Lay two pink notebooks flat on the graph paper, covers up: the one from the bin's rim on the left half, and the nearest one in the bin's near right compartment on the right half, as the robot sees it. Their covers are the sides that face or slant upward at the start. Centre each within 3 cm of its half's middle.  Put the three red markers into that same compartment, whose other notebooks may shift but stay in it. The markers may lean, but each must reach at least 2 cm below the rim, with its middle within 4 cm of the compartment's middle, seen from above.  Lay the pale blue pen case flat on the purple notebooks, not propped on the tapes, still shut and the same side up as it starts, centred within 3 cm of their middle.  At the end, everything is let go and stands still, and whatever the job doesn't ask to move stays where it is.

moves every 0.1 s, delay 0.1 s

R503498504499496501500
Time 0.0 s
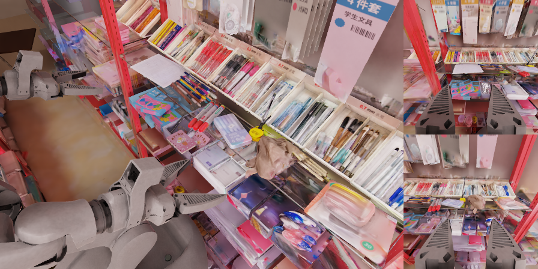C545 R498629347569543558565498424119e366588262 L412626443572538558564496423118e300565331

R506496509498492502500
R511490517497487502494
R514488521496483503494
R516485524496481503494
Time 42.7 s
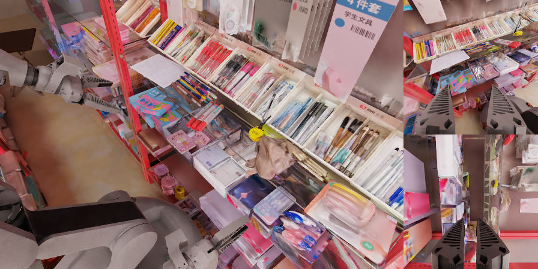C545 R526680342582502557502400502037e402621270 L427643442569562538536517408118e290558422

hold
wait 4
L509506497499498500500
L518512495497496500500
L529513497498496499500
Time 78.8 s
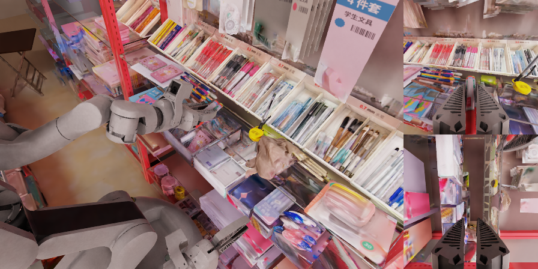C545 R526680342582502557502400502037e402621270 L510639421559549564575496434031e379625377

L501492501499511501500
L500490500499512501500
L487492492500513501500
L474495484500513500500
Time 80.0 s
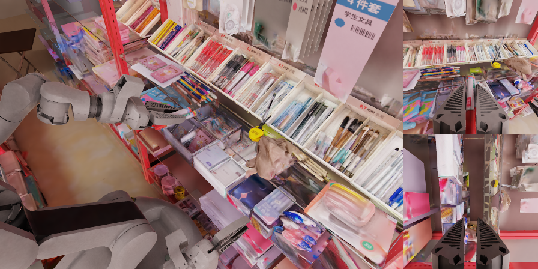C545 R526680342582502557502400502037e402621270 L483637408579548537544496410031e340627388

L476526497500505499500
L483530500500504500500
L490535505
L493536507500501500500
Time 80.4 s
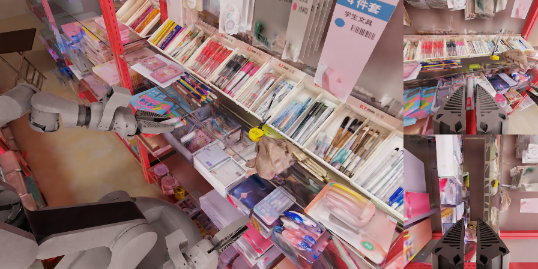C545 R526680342582502557502400502037e402621270 L477646409582547533540496408030e325623394

L495536508500501499500
L496537511
L497535512500500499500
L506529516500499498500
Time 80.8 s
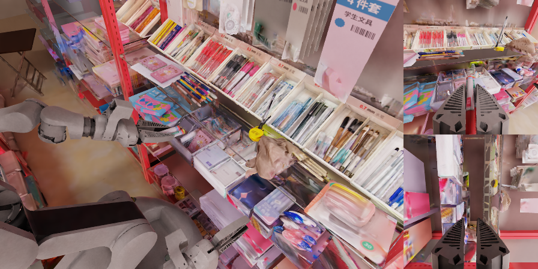C545 R526680342582502557502400502037e402621270 L475660413582546533539496408030e320620397

L514525521501498498500
L518518523501498497500
L523512523501497497500
L526510525501497497500
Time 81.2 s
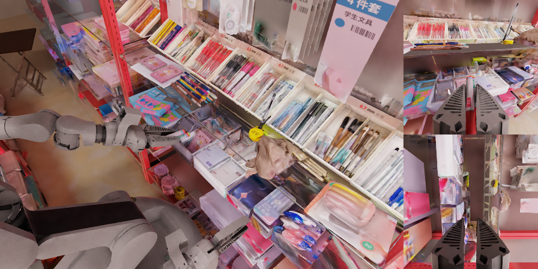C545 R526680342582502557502400502037e402621270 L480669420583544535541496409030e324621399

L528507524501497497500
L528507524501497497500
L529507524501497497500
L528506523501497497500
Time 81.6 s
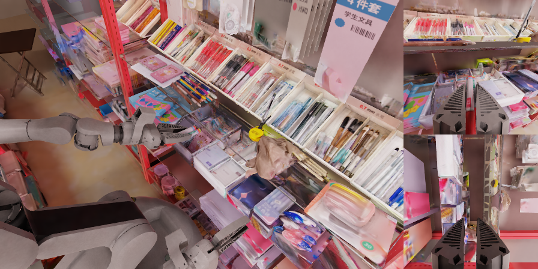C545 R526680342582502557502400502037e402621270 L490674430582541539544496410030e334625401

L528506523501497497500
L529507524501497497500
L528506524501497497500
L518501514
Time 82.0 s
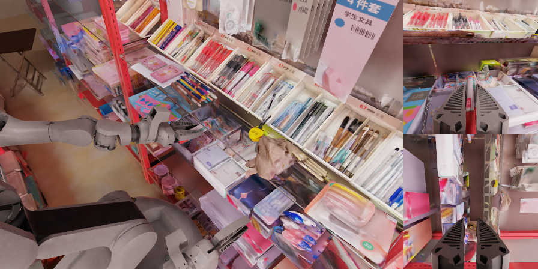C545 R526680342582502557502400502037e402621270 L501678440582538544549496413030e346627403

L512505509502499496500
L510511508503499494500
L510513508503499494500
L507506505502500496500
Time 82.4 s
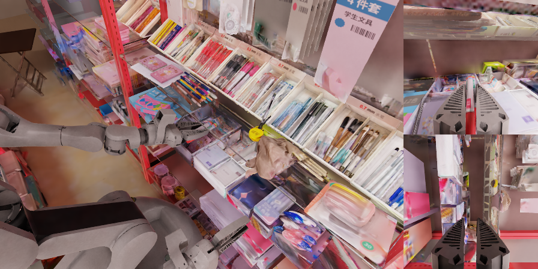C545 R526680342582502557502400502037e402621270 L505682443583532546550496413030e352628403

L503505502502500495500
L500506500503500494500
L499508499503500495500
L500505500502500496500
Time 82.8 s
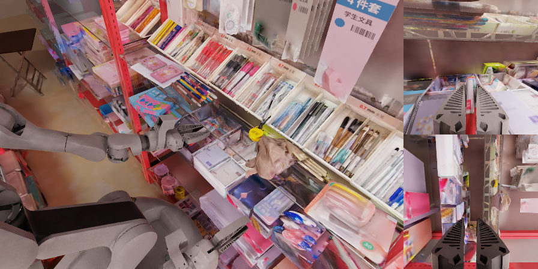C545 R526680342582502557502400502037e402621270 L505685443585525547549496413030e357628403

L500502499503500494500
L498502498504500493500
L497502497504500492500
L497502498503500494500
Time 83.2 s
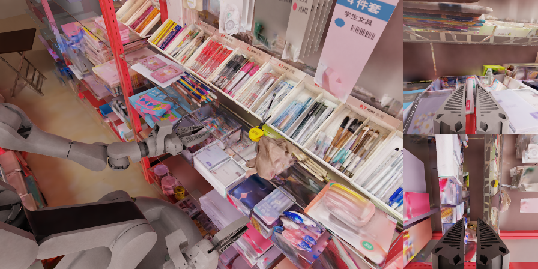C545 R526680342582502557502400502037e402621270 L504685442587514548549496413030e364627403

L497502498503500494500
L497502498504500493500
L499501499503500496500
hold
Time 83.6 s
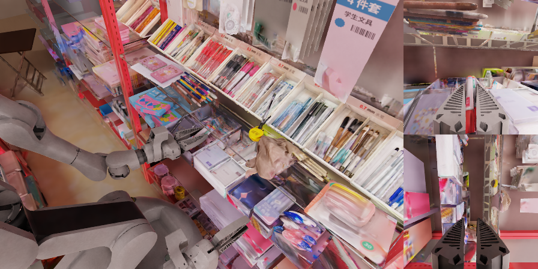C545 R526680342582502557502400502037e402621270 L503686441587506548549496413030e374626404

hold
hold
hold
L500499500500500500519
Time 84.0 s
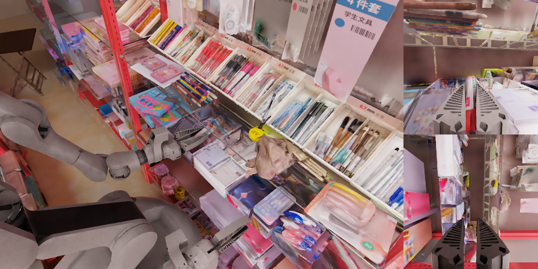C545 R526680342582502557502400502037e402621270 L503686442587506548549496413030e377625404

L500499500500500500519
L499501500500500500512
L499502500
hold
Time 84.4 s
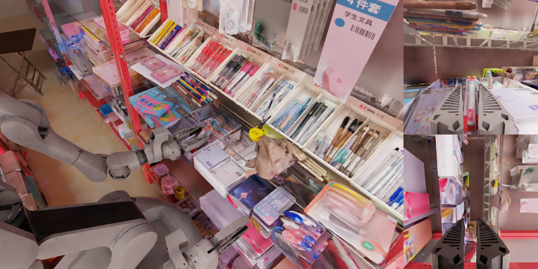C545 R526680342582502557502400502037e402621270 L503687442587506548549496413048e377625404

L501498500
hold
L499498500498500502500
L498495499498500503500
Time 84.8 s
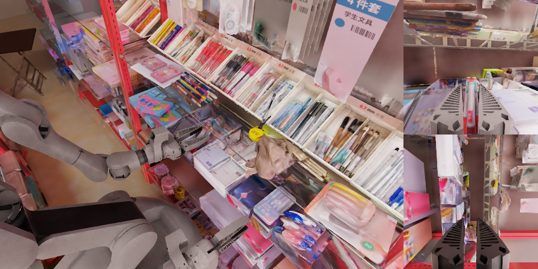C545 R526680342582502557502400502037e402621270 L504685441588505548548496412048e372626404

L492493499497500506500
L486490496495500509500
L481487492494500511500
L472493485494500510511
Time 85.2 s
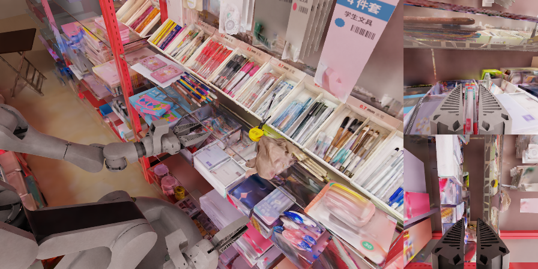C545 R526680342582502557502400502037e402621270 L502678439587517547548496412048e354628402

L466499482496501508511
L467504483497501506506
L467504483497501506510
L467502482496501506510
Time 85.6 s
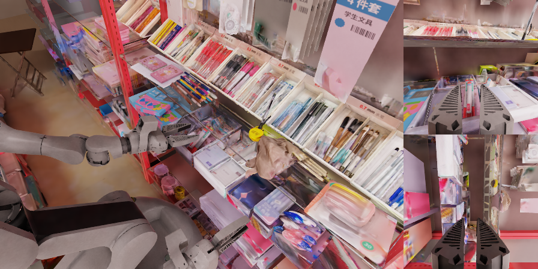C545 R526680342582502557502400502037e402621270 L492677433586525545547496412060e339626399

L469502483496501506506
L472489484496502506510
L474477485496502507509
L481476489497502506509
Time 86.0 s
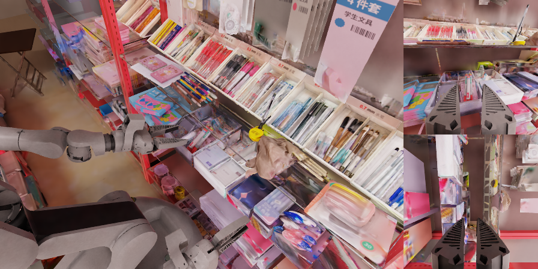C545 R526680342582502557502400502037e402621270 L480671426585534541545495411074e326622398

L488482492498501505505
L494492498499500503500
L498499500
L498503501
